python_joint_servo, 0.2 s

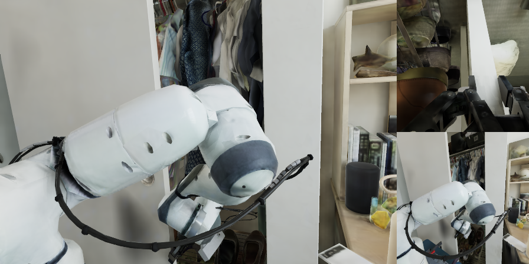R joints -60 66 42 -132 -46 163 -79, 442 105 -117, -5 54 -84, -100 -7 1, 34. Camera -150 -413 481, 83 53 -17, 53 -85 -7
arm.servo_j([-1.044, 1.150, 0.738, -2.296, -0.809, 2.844, -1.376])
arm.gripper.move(0.034)

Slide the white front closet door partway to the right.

arm.servo_j([-1.182, 1.151, 0.767, -2.257, -0.784, 2.741, -1.504])
arm.gripper.move(0.000)
